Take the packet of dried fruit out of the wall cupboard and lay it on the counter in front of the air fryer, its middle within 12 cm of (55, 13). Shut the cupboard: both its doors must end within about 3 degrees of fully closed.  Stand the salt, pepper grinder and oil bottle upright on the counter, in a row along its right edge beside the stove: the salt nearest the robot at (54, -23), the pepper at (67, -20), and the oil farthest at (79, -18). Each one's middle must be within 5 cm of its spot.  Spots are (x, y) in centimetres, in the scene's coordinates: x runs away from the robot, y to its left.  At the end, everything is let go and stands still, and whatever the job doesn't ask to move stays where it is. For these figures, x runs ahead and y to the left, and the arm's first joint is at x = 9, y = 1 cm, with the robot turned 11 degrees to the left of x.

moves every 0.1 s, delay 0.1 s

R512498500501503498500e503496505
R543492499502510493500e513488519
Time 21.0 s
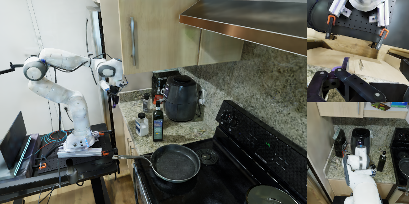C528 R420681567477597492448495586087e330590521

R585485494504519486500e529477535
R624478480504528480500e548468549
R602481479502523486500e545472541
R609482466502524486500e558471539
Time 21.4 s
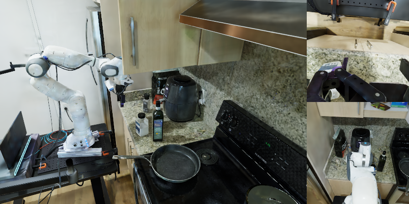C528 R441677565492600500463497593087e334587528

R606484461501523486500e561475532
R593486462500520487500e554481524
R562490472499513493500e540487515
R534494485499507497500
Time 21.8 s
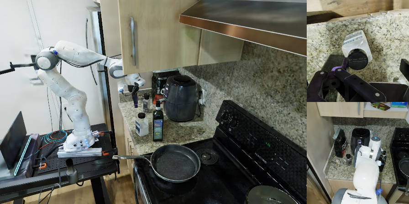C528 R468673555507600503483499599087e346580537

R517495495499504499500
R510495498499503499500
R507494497
R506495497
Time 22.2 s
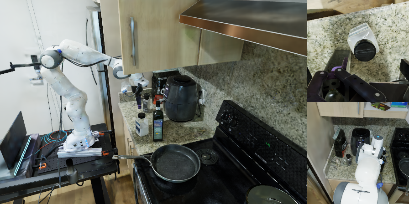C528 R473673553507600502487499599087e351579538

R505496497
R504498498
R502500498
hold
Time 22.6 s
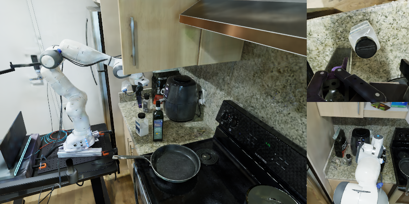C528 R475671553508600502488499599087e352579538

hold
hold
hold
hold
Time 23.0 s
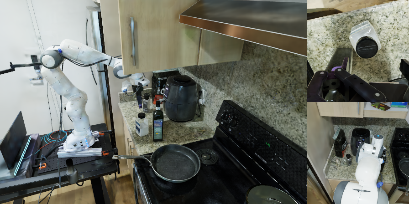C528 R475672552508600501489500599087e353578538

hold
R500512500
R500524499
R500535498500499499495
R499544497500499500495
R498547497500499500493
R499546498
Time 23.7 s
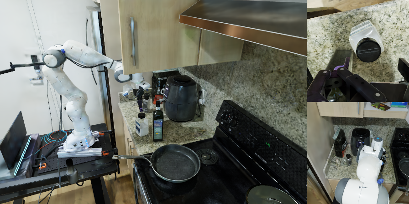C528 R476680552508600501489500599082e356578539

R499537498
R498529499
R498519499
R497512499
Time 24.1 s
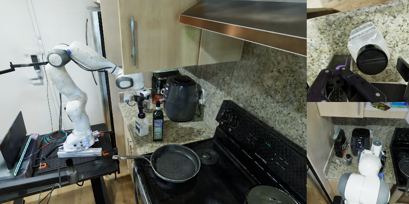C528 R476691552507600501489500599078e362577539

R497508499500499499460
R496505499500499499460
R496504499500499499460
R496504499500499499460
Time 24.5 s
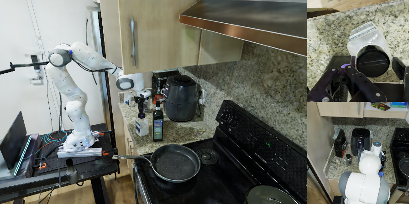C528 R477692552508600501489500599061e363577540

R495504500500499499460
R495505500500499499460
R495500500500499499460
R495496500500499499460
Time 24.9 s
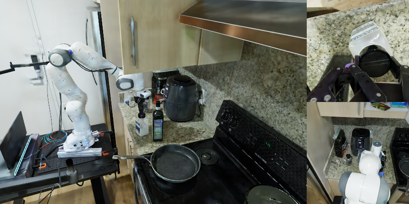C528 R477692552508600501489500599054e363577540

R495483500
R495469500
R495469500
R497470500
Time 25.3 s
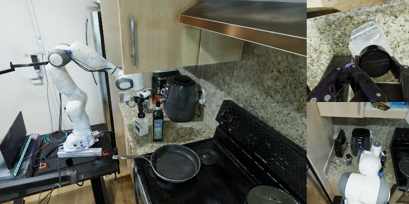C528 R476691552508600501489500599054e362577540

R499474500
R501479500
R501484500
R501490500
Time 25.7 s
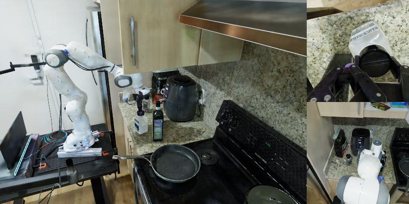C528 R475686552509600501489500599054e358577539

R501496500
hold
R501502500
R501502500
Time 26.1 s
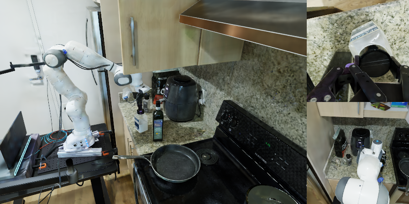C528 R475684552509600501488500599054e357578539

R501502500
R501502500
R501502500
R502502500
R502502500
R502501500
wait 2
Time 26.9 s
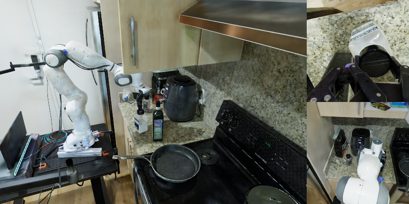C528 R475685552508600501488500599054e357578539

hold
hold
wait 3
R496499486500501500490
R493498473500502500490
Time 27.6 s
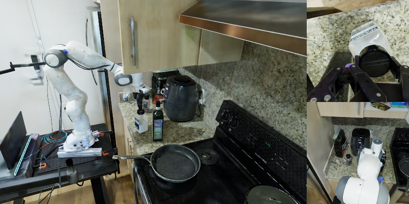C528 R476684552509600501488500599054e358578539

R489497461500503500490
R484496455500504500490
R481495454500504500490
R479495455500503500490
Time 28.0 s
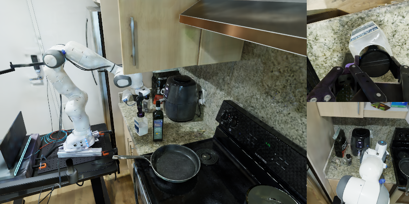C528 R476684541508600501492500600054e357578539

R482496457500503500490
R486497457500503500490
R494500459500504500490
R501501460501504500490
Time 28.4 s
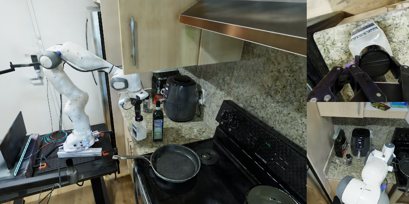C528 R474683526509600500496500600054e355578538

R511502463500504500490
R522504464500503500490
R531506466500503500490
R536508467499503500490
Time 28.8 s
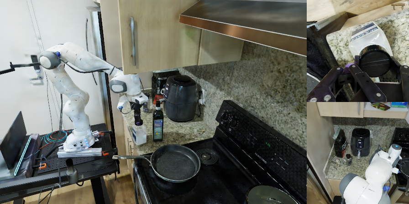C528 R475683515509600500500500600054e358578537

R538510468500504501490
R539511469500504501490
R531519478
R524526487
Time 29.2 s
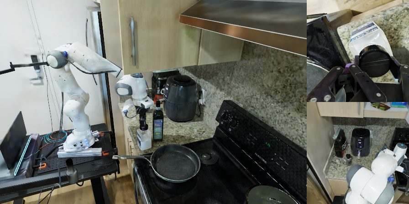C528 R484685505508600499504501600054e370577535

R514525496
R508521501
R505513503
R504507504
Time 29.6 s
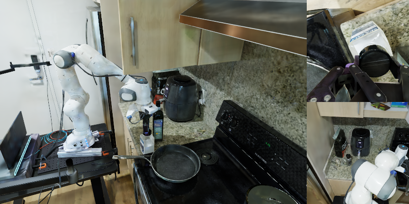C528 R488692501507600498504502600054e379577535

R501506505
R501506505
R501507505502501499523
R501507505502501499523
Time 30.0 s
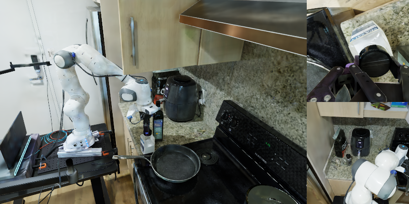C528 R489692501507600498504502600054e379577535

R501507505502500499523
R499508504502500499516
R497503504501500500517
R496498503501500501510
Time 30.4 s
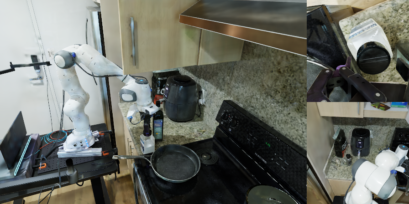C528 R490692502509600499505500600078e380577535

R496477503500500501508
R495458503
R489441501
R483431500
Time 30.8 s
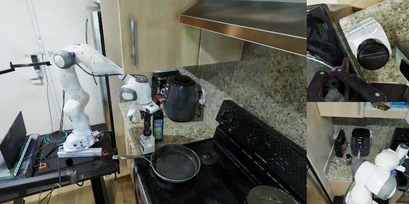C528 R491688501509600500505500600087e378577535

R475430497
R469432494
R466435491
R465437490
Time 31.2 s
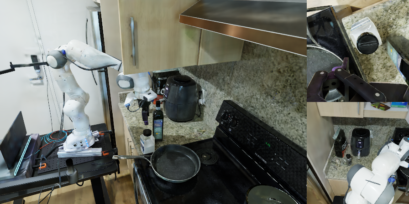C528 R487668501510599501504498600087e368577535

R472456491498501502500
R480474493498501502500
R486490495498501503500
R489499495498501504500
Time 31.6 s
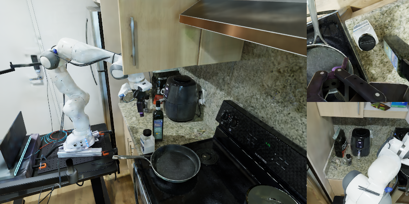C528 R482654500512599502504498600087e359577536

R490501495498501504500
R490501495498501504500
R492500496498501503500
R495499497
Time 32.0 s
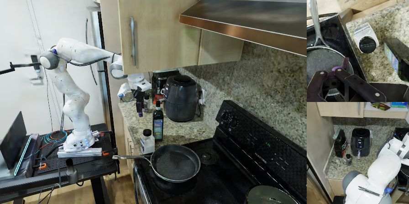C528 R480655500510600501504499600087e359577536

R498498499
R499497500
R500498501
hold
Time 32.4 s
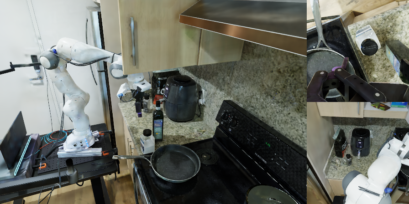C528 R479655499508600500504500600087e359577536

hold
hold
R503499506499500498500e497500501
R512496519499499493500e492501503
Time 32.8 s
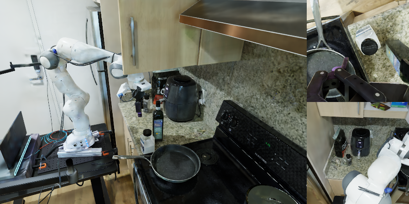C528 R480655499508600500505500600087e359577536

R523493537498499487500e484502506
R533489556498499480500e475504509
R535488573499499475500e467506511
R530487582501499472500e461509511
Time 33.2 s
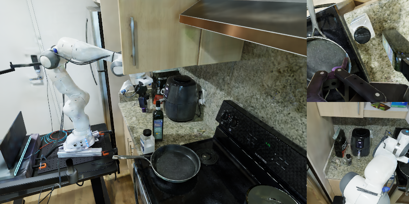C528 R487651508519598496504503600087e357578538

R521487580502499472500e458510510
R511488567503499476500e460511508
R502492547504499482500e467509505
R497497526504500488500e477507502
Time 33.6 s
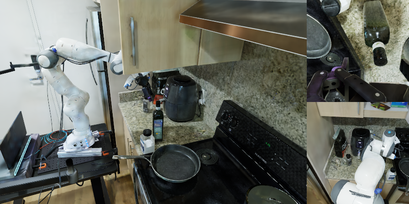C528 R496646531543590495503504600087e349579541

R497501511504500493500
R498504504503500495500
R499504503503500497500
R500505503503500497500
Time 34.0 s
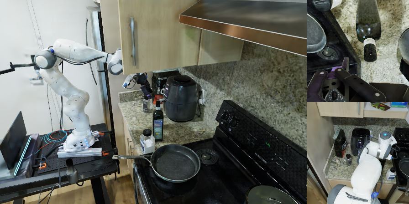C528 R495644535548588496504503600087e345581542

R500504503503500497500
R499504502503499498500
R498502502
hold
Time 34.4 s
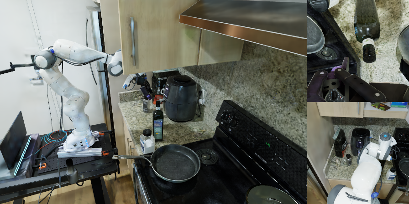C528 R496646535549587497505500600087e344581542

hold
hold
hold
hold
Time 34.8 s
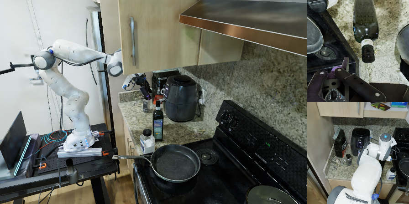C528 R495645536550587499504499600087e343581541

hold
hold
hold
R505511499500501500487
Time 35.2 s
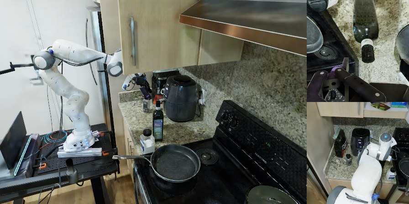C528 R495645536550587499503500600087e344581541

R510522498500501500487
R515532497500501500480
R519537497500501501489
R522538497500500501482
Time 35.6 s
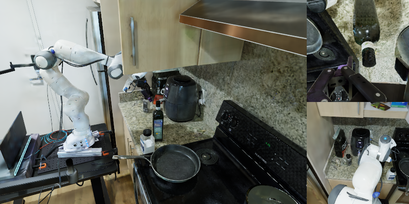C528 R497650536550586499503500600069e346580541

R524537498500500501491
R521530498500500500492
R518523499
R513515500
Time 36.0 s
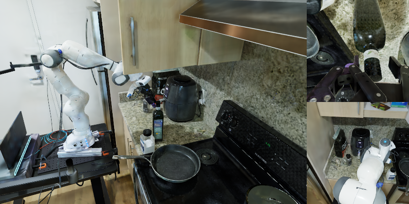C528 R502660535550587499503500600055e354578541

R509509500
R507505501500500500460
R505503501500500500460
R505502501500500500460
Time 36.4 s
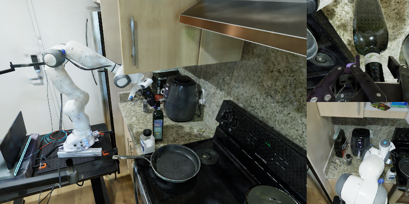C528 R503664535550587499503500600047e358577541

R504501501500500500460
R505501501500500500467
R504502501500500500470
R504497501500500500470
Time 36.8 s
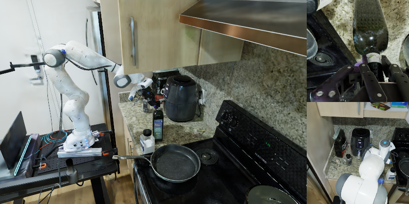C528 R504664535550586499503500600029e358577541

R504493501500500500470
R504480501
R504466500
R504466500
R505466500
R507467500
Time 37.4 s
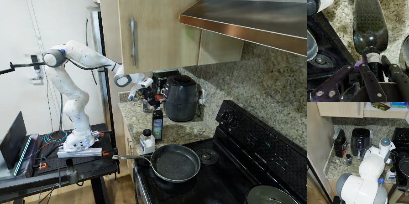C528 R503663535548588499503500600029e358577541

R507468500500500497490
R506471500500500497490
R503479500
R500490500
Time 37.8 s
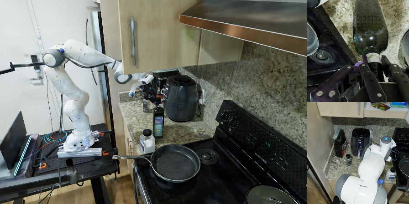C528 R505656535549587499503500600029e357578541

hold
R499506500
R500507500
R500506500
